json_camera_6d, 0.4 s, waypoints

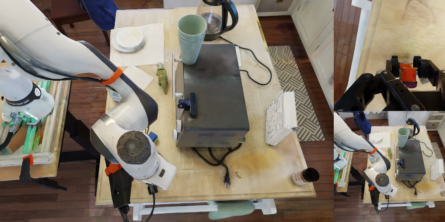R -58 225 740, 3 45 89, -31 -85 43, 53. Camera 832, -2 -45 -89
{"arm": {"position": [-0.058, 0.225, 0.740], "rotation": [-0.950, 0.291, -0.118, -0.313, -0.846, 0.432], "gripper": 0.053}}

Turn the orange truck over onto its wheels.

{"arm": {"position": [-0.127, 0.228, 0.762], "rotation": [-0.979, 0.189, -0.071, -0.201, -0.872, 0.447], "gripper": 0.014}}
